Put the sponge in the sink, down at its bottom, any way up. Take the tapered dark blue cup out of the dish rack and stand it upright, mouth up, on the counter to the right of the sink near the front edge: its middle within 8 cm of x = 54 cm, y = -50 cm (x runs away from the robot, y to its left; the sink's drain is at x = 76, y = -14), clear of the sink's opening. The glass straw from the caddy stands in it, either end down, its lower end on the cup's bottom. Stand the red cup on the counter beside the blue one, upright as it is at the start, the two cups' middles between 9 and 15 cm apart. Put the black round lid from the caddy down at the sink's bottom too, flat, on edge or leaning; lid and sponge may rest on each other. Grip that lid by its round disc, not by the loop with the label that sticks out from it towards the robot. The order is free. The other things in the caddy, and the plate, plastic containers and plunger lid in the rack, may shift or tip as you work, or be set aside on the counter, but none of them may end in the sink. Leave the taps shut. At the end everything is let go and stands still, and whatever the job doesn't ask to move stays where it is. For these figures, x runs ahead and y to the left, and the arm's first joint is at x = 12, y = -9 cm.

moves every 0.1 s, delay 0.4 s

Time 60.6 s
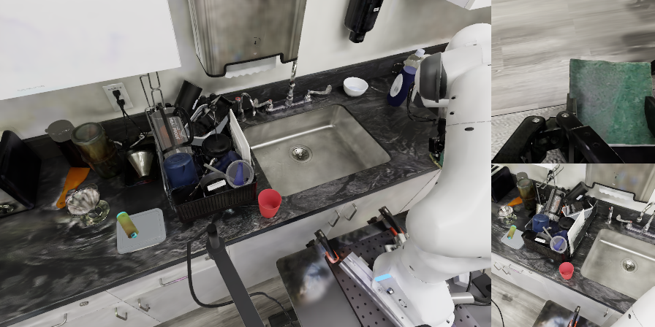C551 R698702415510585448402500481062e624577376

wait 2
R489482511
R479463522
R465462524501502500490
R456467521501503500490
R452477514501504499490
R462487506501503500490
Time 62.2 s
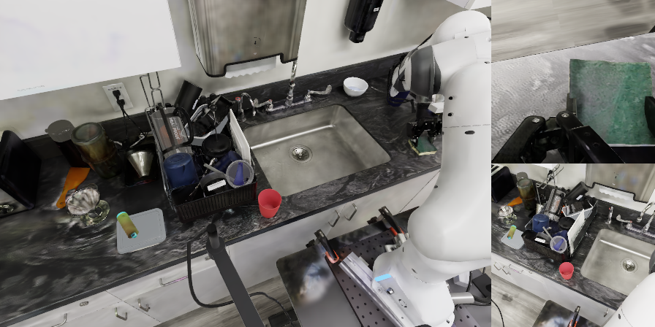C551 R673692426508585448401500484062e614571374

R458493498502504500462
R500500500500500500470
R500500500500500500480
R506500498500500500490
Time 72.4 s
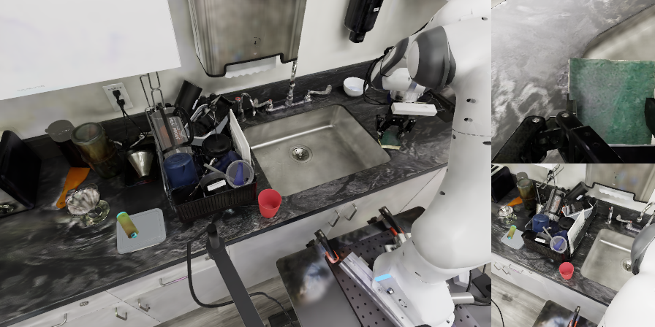C551 R642692434499595470401504516062e605559364

R450503503501512504490
R458502502501510504490
R463513503502509504490
R468523503502510503490
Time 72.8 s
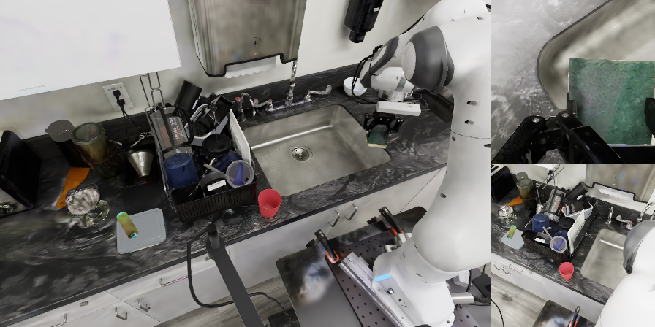C551 R630692436497596471403504523062e601558363

R470533504502511503490
R477530504502509502490
R483536504501507501490
R488540504501507501490
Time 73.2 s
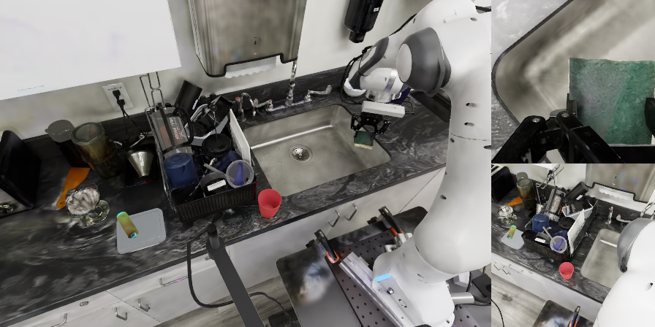C551 R617696436493596472405502532062e598560363

R489545505502507502490
R492538506502506502490
R493540507501506502490
R494541509501507503490
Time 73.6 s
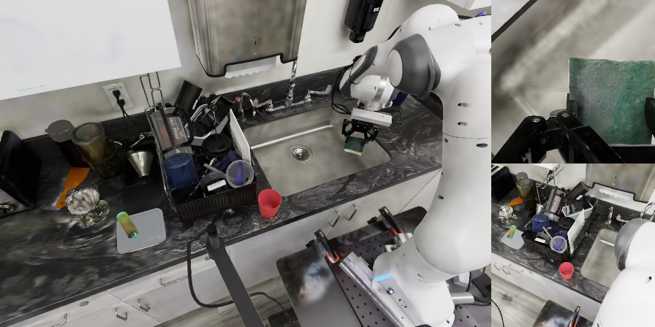C551 R613705436492596472407503537062e596563366

R493544511502507503490
R495539512502506503490
R495536511502506503490
R495531512502505503490
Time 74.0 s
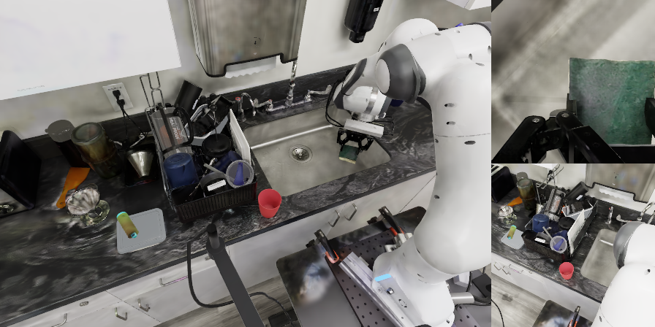C551 R611717434491596473409503540062e594570370

R494527512502505503490
R495523512502505503490
R495520511502505503490
R496517511502504503490
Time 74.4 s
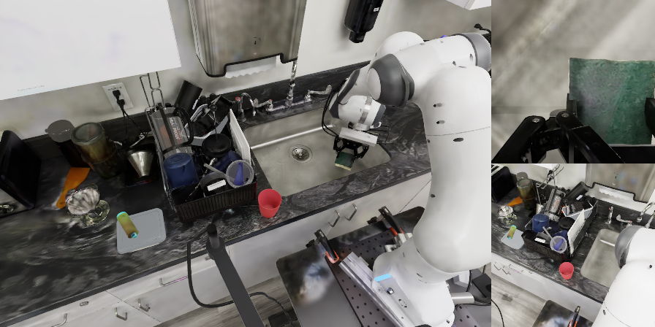C551 R610727434490596474410503544062e594576374

R496514511502504503490
R496513511502504503490
R496512511502504503490
R496512510502504503490
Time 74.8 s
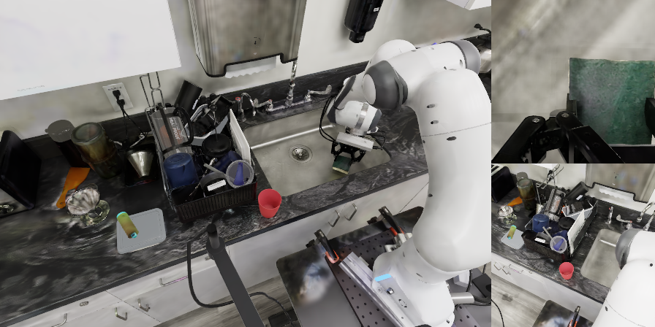C551 R610733435490596474411503545062e594581377

R496510510501504503490
R496508509501504503490
R496505510502503503490
R496503509502503503490
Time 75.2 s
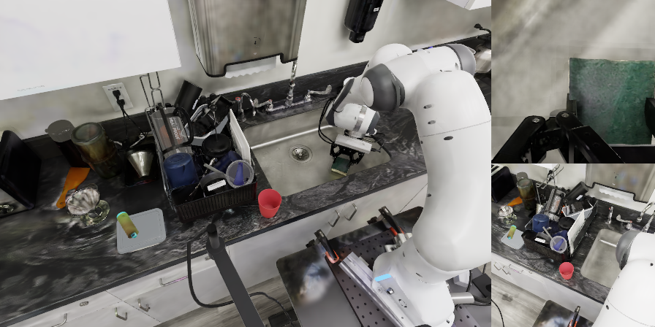C551 R609737435490596474411503546062e594583378

R496502509502503503490
R497502509502503503490
R498502508501503502490
R499502505
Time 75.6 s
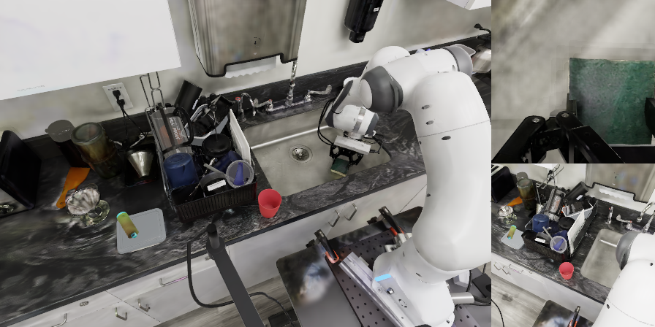C551 R609738435490596474411503546062e594584378

R499502503
hold
hold
hold
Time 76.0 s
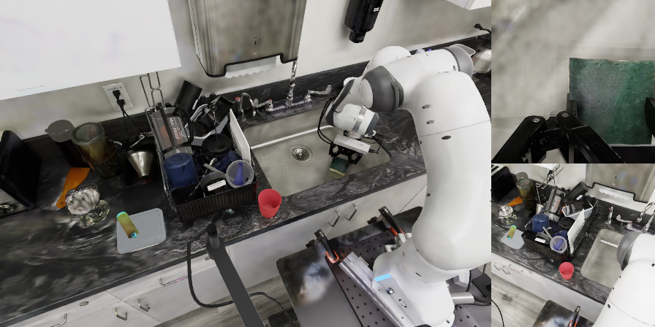C551 R609738437487596476413501549062e594585379

hold
R500499498
R500499498
R500499498
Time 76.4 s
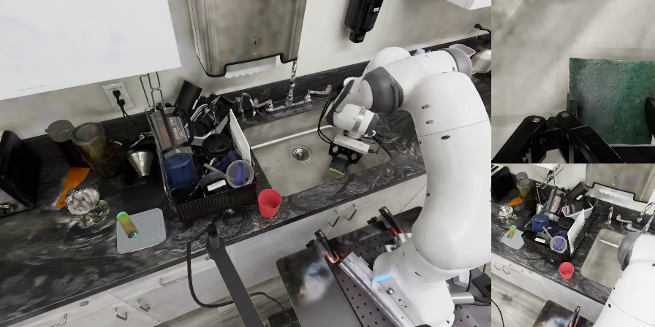C551 R608738437487596476413500549062e595585379

R500499498
R500499498
R500499498
R500499498
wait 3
R520486494500495500526
R540472490500490500526
R559459485500486500526
R569450479499485500520
R570445476499484501510
R567444474499484501500
R571445475500482500500
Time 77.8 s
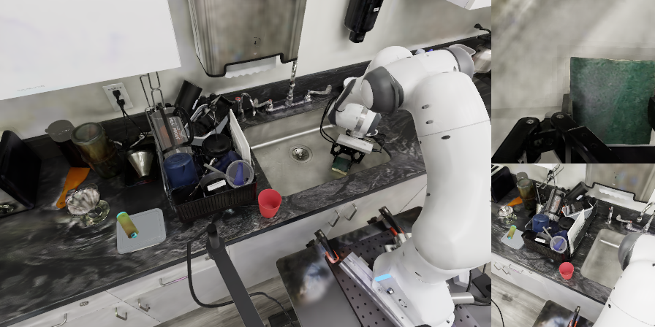C551 R616735437489596475410501544078e596583378

R500500500500500500500
R500500500500500500500
R496509506501503498500
R496510506501503498500
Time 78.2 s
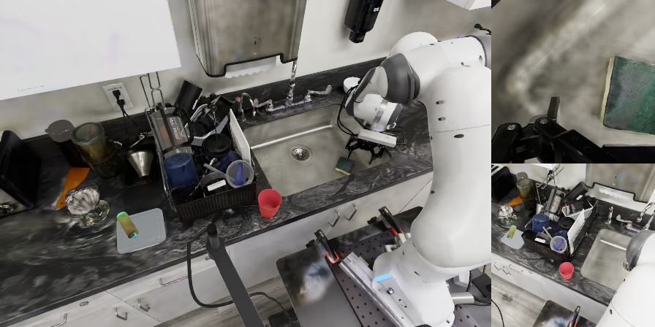C551 R625725433487595472406497535088e601576376

R497509506501502498500
R499507506
R500505507
R500504506
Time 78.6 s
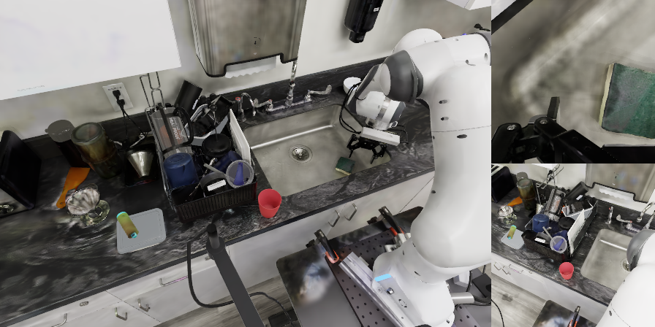C551 R625723432486594470406496534088e601575375

R500503506
R501503505
R501503504
R501502502
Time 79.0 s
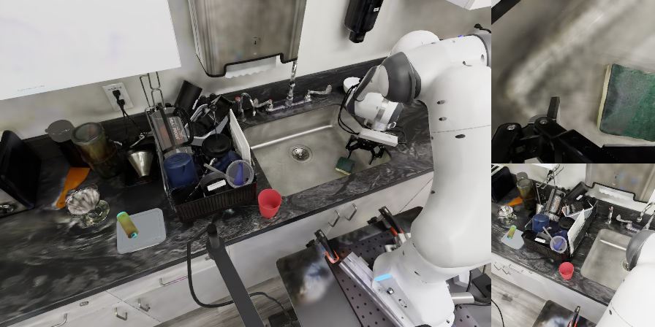C551 R625724432486594470406497534088e601576376

hold
hold
hold
hold
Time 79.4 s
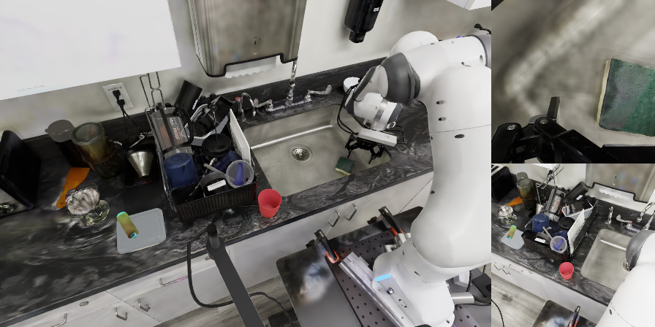C551 R625725433487595472406497535088e601576376

R485480500501502499500
R470460500501504498500
R456441498501506496500
R448428491501507496500
R462441484499505497500
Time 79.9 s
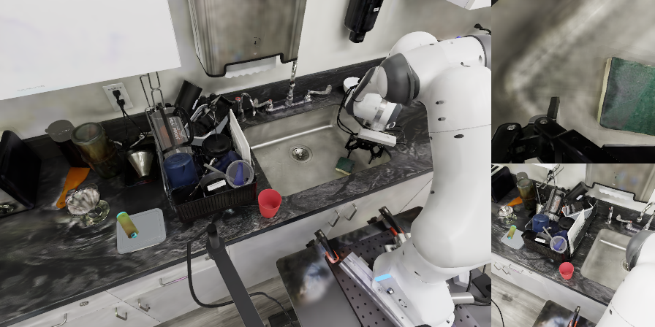C551 R623724434487595472407498536088e598574374

R464441475498505497500
R466442470498506496500
R461439465498508495500
R453435462498509495500
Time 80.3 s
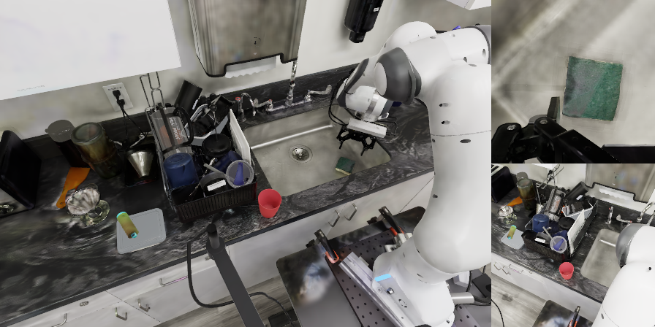C551 R608709438489597477409500542088e593566367

R465450465498506496500
R464452461498506496500
R465453458498507495500
R458449455498509494500
